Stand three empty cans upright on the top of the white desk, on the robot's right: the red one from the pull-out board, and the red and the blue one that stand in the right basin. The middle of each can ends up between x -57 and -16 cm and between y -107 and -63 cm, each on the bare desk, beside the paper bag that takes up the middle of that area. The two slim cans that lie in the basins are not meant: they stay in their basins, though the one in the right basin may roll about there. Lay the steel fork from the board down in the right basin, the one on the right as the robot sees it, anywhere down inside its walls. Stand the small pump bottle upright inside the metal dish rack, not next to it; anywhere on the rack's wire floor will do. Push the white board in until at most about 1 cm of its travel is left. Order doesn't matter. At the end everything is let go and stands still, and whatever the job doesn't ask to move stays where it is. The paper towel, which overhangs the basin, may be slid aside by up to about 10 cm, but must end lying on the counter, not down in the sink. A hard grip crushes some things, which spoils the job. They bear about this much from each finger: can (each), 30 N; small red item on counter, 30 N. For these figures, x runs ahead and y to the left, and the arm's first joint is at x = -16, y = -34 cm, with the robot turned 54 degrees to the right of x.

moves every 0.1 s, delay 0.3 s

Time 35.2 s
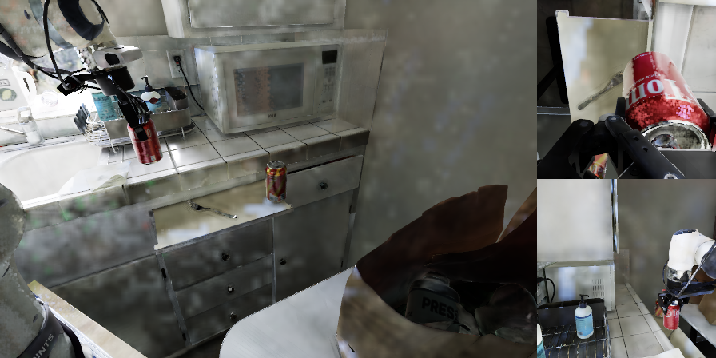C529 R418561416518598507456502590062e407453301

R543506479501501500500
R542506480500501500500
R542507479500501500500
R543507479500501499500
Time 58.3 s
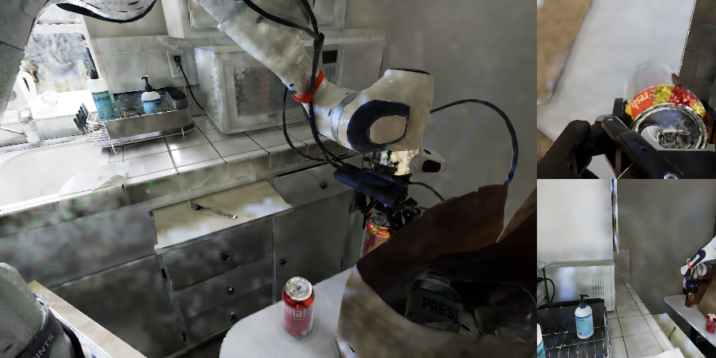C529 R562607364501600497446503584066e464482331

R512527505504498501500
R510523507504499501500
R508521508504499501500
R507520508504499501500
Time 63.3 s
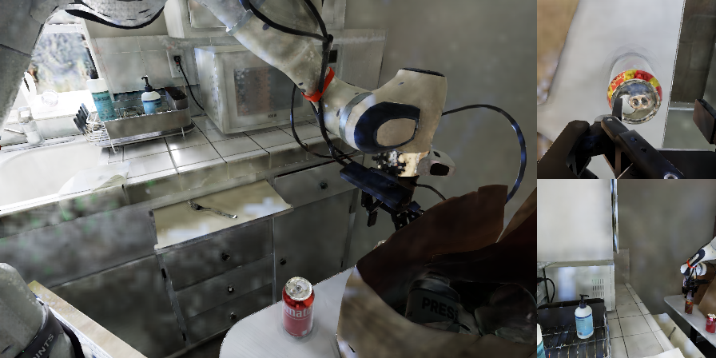C529 R562604367499600502454498589062e464482331

R453481508497511499500
R455482508497511499500
R455482510497512498500
R468487506498509498500
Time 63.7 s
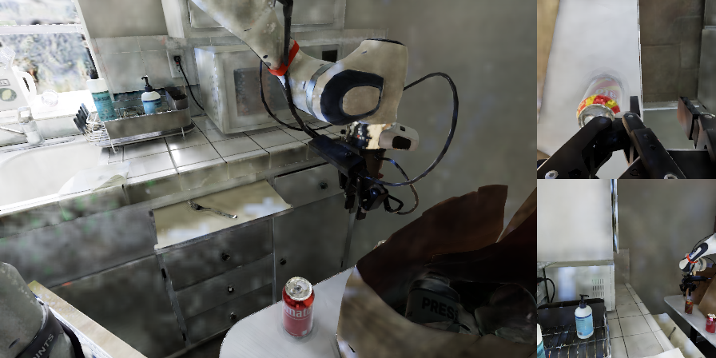C529 R547594374498600502465497594040e452472329

R467487507498509498500
R466488507498509497500
R461488510498510497500
R468489509498508497500
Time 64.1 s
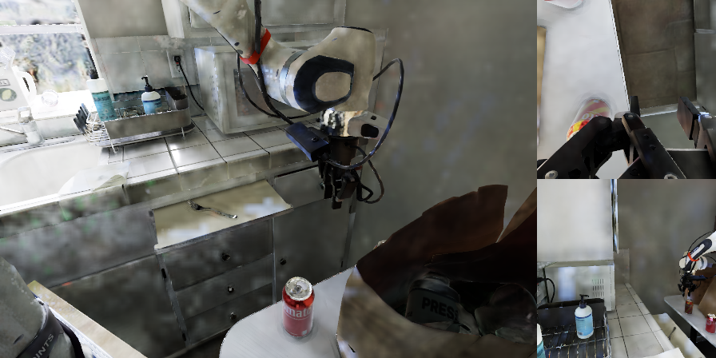C529 R535590378497600502474498596040e445466327

R466490511498509497500
R465490512498510497500
R461491514498511497500
R468492511499509497500
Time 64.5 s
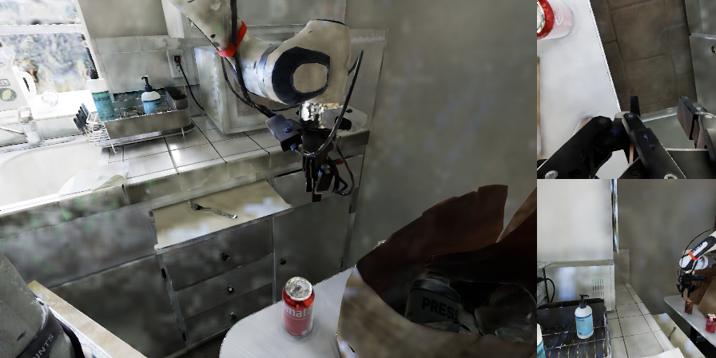C529 R524587382497600501482498598040e439463325

R467493512499509496500
R465493513499509496500
R461494516499510496500
R468495515500508496500
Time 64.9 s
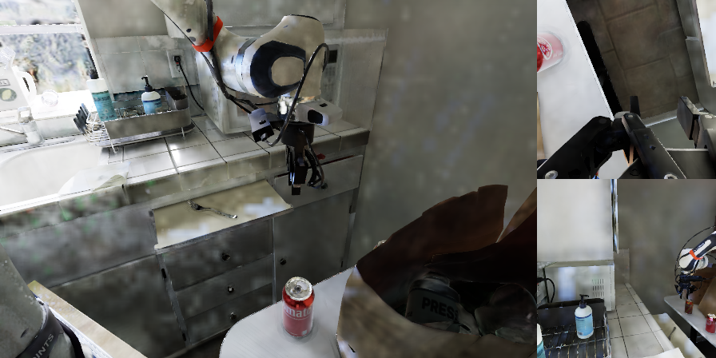C529 R513585386497600500490499600040e434460322

R467496515500509496500
R466497516500510496500
R463498518500511496500
R470498516501509496500
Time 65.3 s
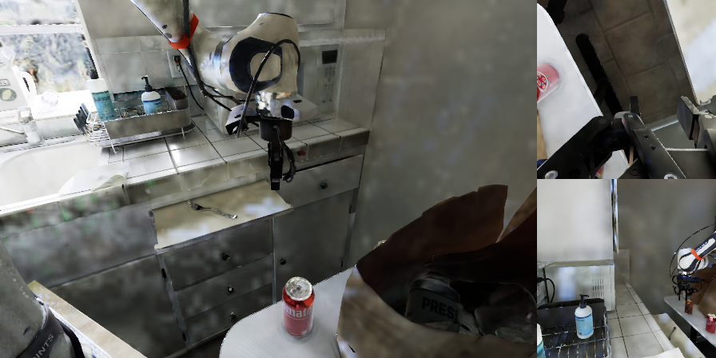C529 R503584390497600499498500600040e430458320

R469499516501509495500
R468501517501509495500
R464502519501510495500
R470502516501508496500
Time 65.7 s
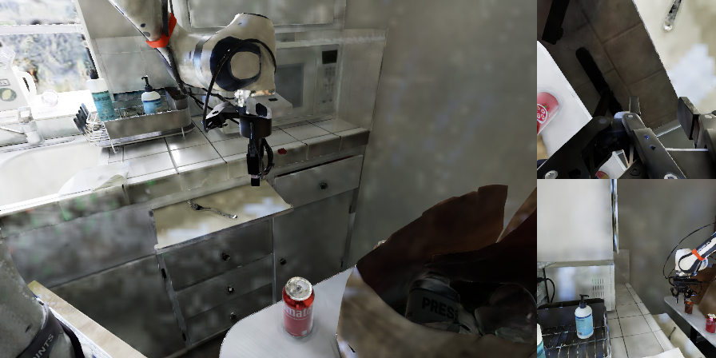C529 R491584395496600499507501600040e427457318

R470505517501509496500
R469508517501510496500
R466511520501511496500
R474509516501508496500
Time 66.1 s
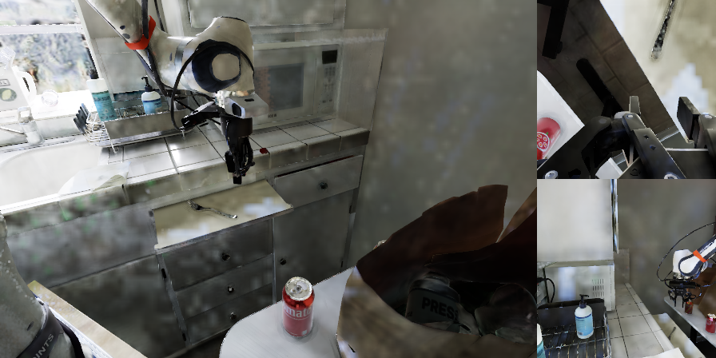C529 R479585400496600499516502599040e424456317

R474514517501508496500
R475519517501509496500
R474523518501510496500
R481521517501508496500
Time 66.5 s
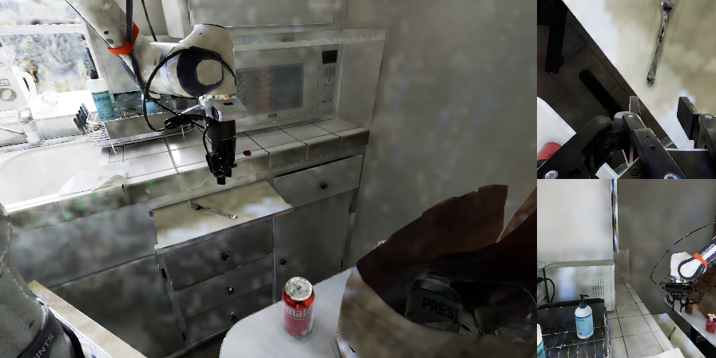C529 R468587404497600499524502597040e422456318

R486523515501507497500
R492524514501506497500
R495524513502506497500
R496521512502505497500
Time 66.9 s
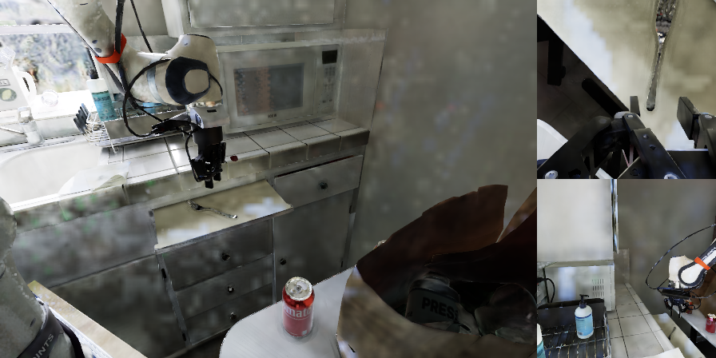C529 R460592406497600499531502595040e421457320

R497519511502504497500
R498517510501504498500
R499515510501503498500
R500515510502503498500
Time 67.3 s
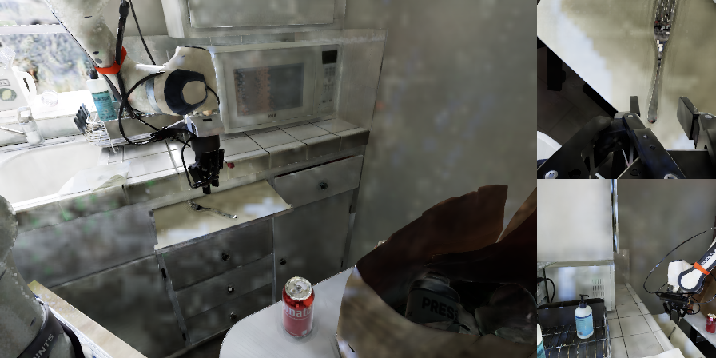C529 R458597407498600499535502594040e422458324

R500515511502502498500
R500515511502502498500
R499513510502502498500
R499510510502502498500
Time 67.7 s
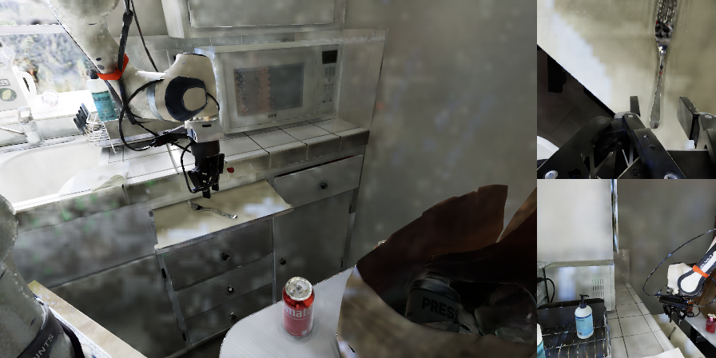C529 R458600407498600498536502593040e422459326

R499507510502502498500
R499506510502502498500
R499505510502502498500
R499505510502502498500
